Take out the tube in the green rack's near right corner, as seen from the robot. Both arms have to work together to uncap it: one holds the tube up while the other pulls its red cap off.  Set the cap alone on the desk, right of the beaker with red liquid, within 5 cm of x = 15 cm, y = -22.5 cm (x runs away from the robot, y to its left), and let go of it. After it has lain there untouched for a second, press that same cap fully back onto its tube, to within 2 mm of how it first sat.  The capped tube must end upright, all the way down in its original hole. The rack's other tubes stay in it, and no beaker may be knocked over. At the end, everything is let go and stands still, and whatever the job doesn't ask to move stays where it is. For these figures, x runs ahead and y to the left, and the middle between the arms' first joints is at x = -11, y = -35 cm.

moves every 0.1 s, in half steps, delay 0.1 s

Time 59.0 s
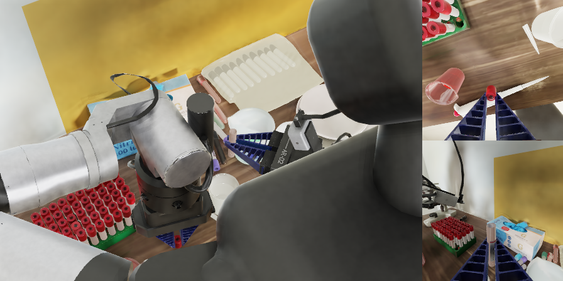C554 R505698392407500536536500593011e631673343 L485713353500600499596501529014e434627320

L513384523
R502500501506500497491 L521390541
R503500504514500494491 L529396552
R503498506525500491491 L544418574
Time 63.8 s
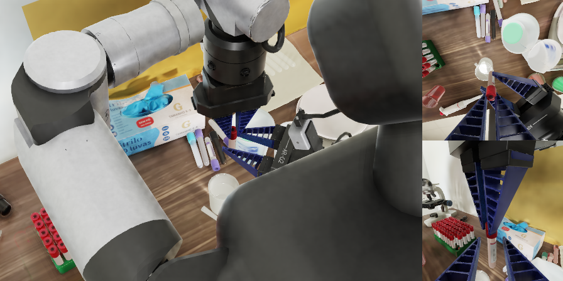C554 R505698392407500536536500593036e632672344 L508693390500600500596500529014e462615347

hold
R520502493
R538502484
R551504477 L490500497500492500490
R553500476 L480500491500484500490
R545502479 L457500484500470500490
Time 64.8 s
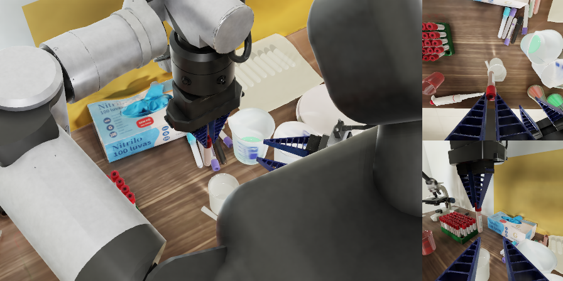C554 R519698387407500536536500593036e642664342 L493694384500600501576500565014e449615338

L437506473498456499490
L437508473498456499490e454512455
L438508471500454500490e456514451
L438508471500454500490
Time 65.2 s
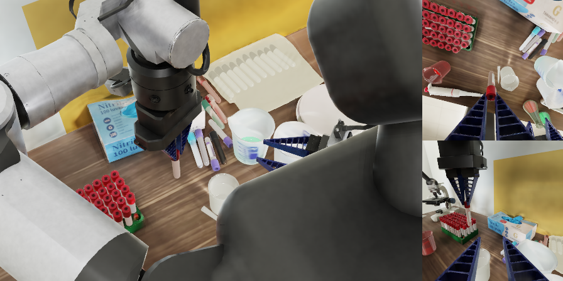C554 R519698387407500536536500593036e642664342 L480695378500600500550500587014e440615329

L437510473500456500490
L446514478500462500490
L453516482500468500490
L463516485500474500490
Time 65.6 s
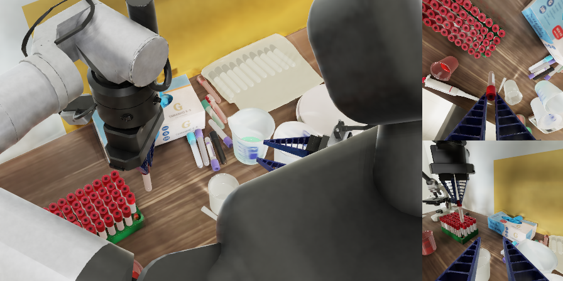C554 R519698387407500536536500593036e642664342 L471698375500600500527500596014e434616322

L469518486500480500490
L482518491500488500490
L487518495499492502490
L494510499
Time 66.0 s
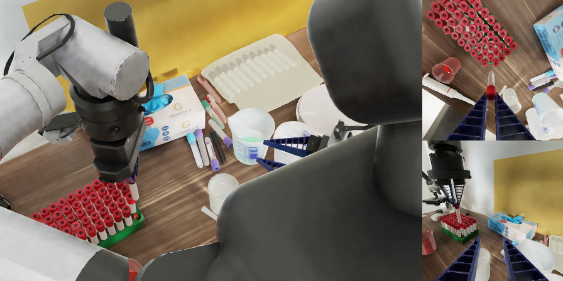C554 R519698387407500536536500593036e642664342 L466701373500600500517500599014e432617318

L496504498
hold
hold
L497530501
L496560500
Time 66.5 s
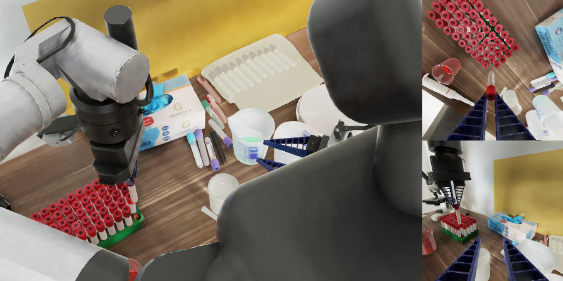C554 R519698387407500536536500593036e642664342 L466705373500600501517499599014e433619318

L497552496
L497544496
L499544502
L500536496
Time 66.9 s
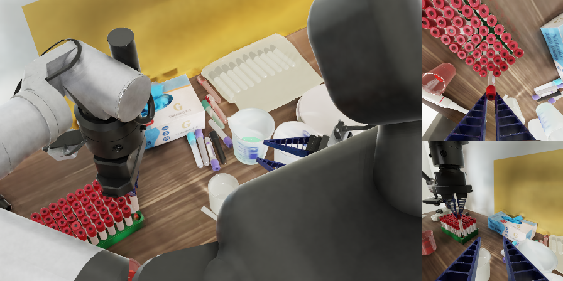C554 R519698387407500536536500593036e642664342 L466715373500600500516500599014e433623319

L498528499
L497528501
L498524499
L498518499
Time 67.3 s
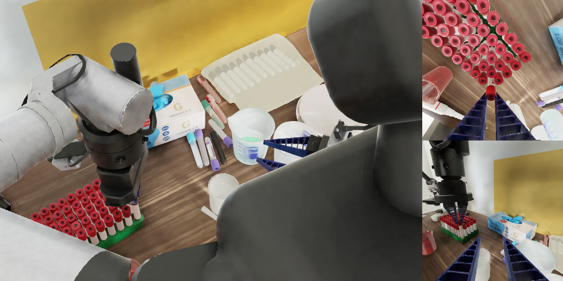C554 R519698387407500536536500593036e642664342 L466719373500600500516500599014e434626320

L498516499
L498516499
L498512499
L498512499e502516496
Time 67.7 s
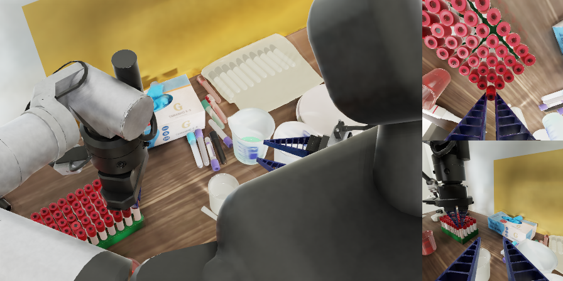C554 R519698387407500536536500593036e642664342 L466722373500600500516500599014e434628320

L498514499e502518496
L500514500
L499506502
hold
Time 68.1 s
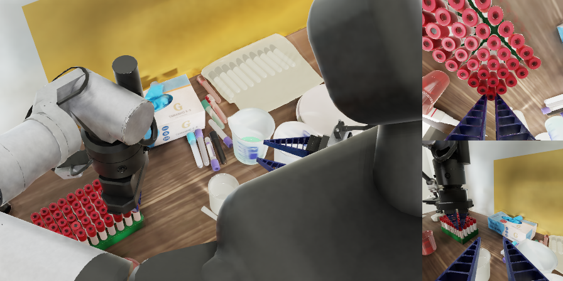C554 R519698387407500536536500593036e642664342 L466724373500600500516500599014e434630320

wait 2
L500500500500502500525
L500500500500502500525
L500500500500500500520
hold
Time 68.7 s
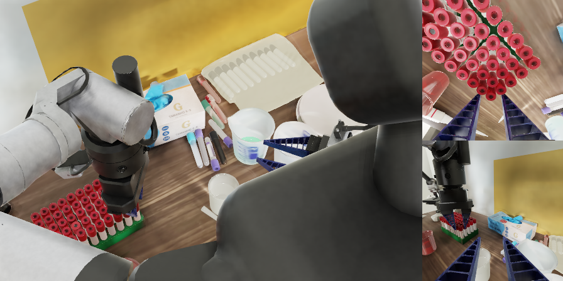C554 R519698387407500536536500593036e642664342 L466724373500600500517500599037e434630320

hold
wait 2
L500488500
L500476500
L499452502
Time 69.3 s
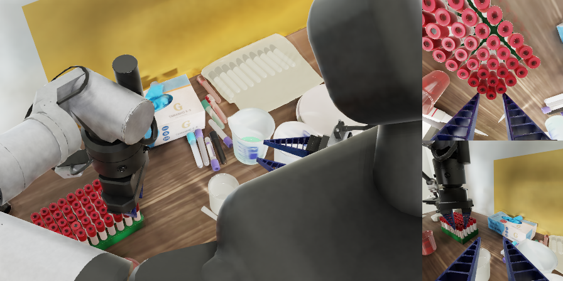C554 R519698387407500536536500593036e642664342 L466722373500600500517500599038e434628319

L500436500
L501440503
L501450503
L500466500
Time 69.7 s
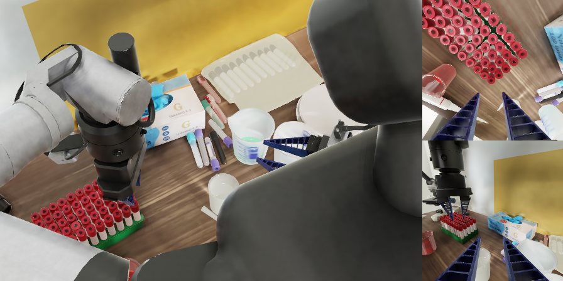C554 R519698387407500536536500593036e642664342 L466710373500600500517500599038e433623319

L499476502
L501488498
L500494500
hold
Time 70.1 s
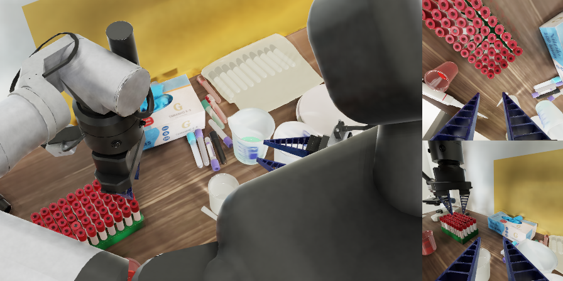C554 R519698387407500536536500593036e642664342 L466708373500600500517500599038e433622318

hold
hold
hold
hold
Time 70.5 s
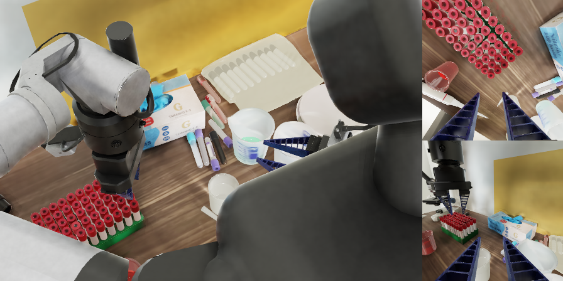C554 R519698387407500536536500593036e642664342 L466708373500600500517500599038e433622318

hold
hold
hold
hold
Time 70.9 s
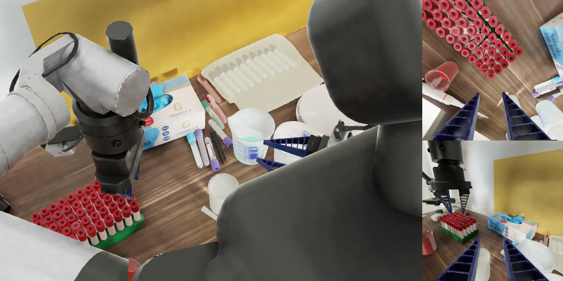C554 R519698387407500536536500593036e642664342 L466708373500600500517500599038e433622318

hold
hold
hold
hold
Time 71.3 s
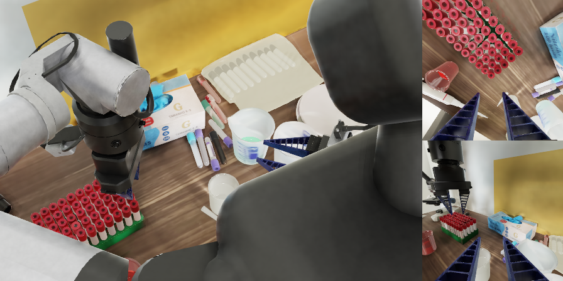C554 R519698387407500536536500593036e642664342 L466708373500600500517500599038e433622318

done
